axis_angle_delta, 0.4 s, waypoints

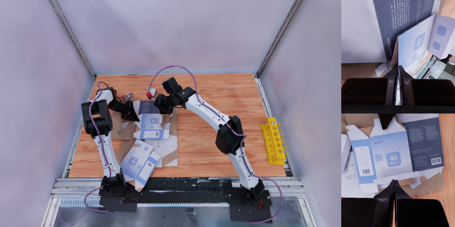R 381 133 124, 12 67 -73, 99 -15 2, 0. L 379 276 35, 7 -74 -66, 2 -66 75, 2. Camera -146 34 953, 53 5 -85, 6 -100 -2

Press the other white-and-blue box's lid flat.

right position: -0.2 3.6 -4.6; rotation: -0.49 0.72 -0.49 2.6
left position: 0.2 0.1 -0.2; rotation: 1.00 -0.06 -0.03 1.1; gripper: 0.0
